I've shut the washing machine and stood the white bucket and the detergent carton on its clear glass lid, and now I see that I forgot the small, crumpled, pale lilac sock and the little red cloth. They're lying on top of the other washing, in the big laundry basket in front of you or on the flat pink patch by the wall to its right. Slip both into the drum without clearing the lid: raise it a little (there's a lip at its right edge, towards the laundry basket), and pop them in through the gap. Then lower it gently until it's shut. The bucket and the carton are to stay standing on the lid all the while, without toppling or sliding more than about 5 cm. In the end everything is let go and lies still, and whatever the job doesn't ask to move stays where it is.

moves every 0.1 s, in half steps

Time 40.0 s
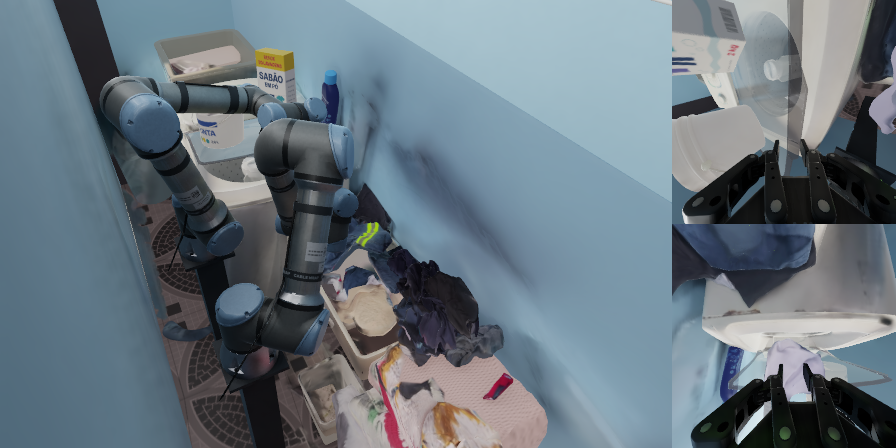C542 R468741585452529583413499450034 L436723593437569536532565431036

R435516515511488503490 L500498504
R463510508505492501490 L500498504
R481506504 L500500504
R490504503 L500500504
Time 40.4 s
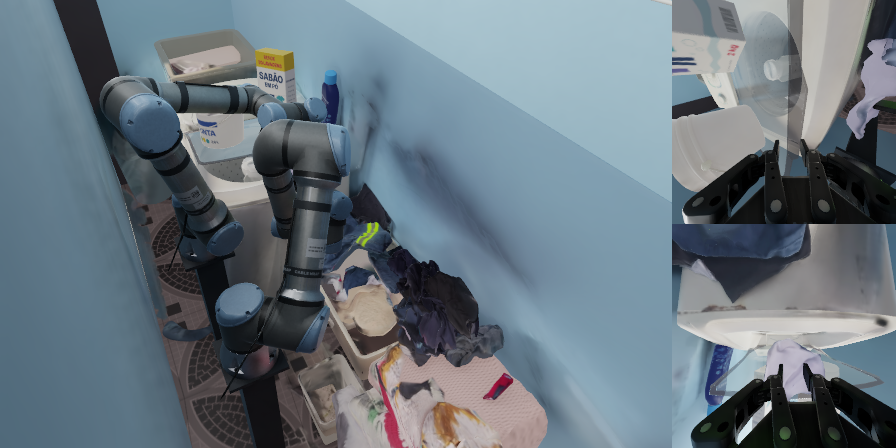C542 R462743586449526582415500447034 L436723593437569536532565431036

R496502500 L500500504
L500500504
L500498504
L500498504
L500498504
L500498504
R493504523 L500500504
R469514581 L500500504
R431526656 L500500504
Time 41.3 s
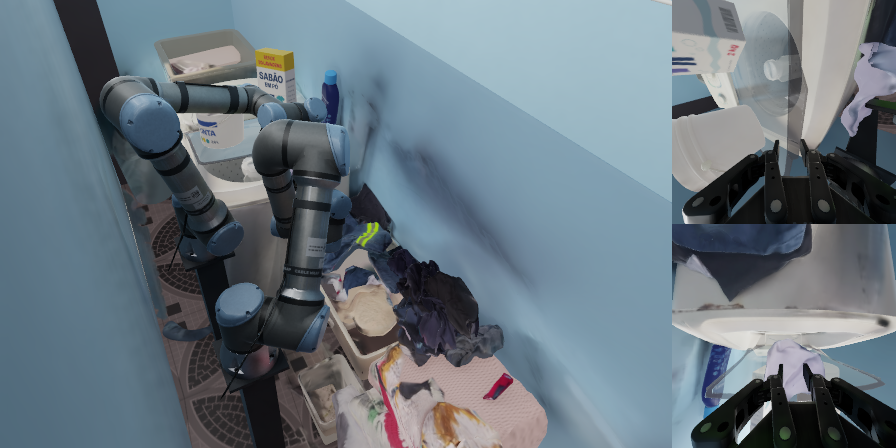C542 R460743589448526581416500446034 L436723593437569536532565431036

R388538725 L500500504
R398532694 L500498504
R369534711 L500498504
R357530699 L500498504
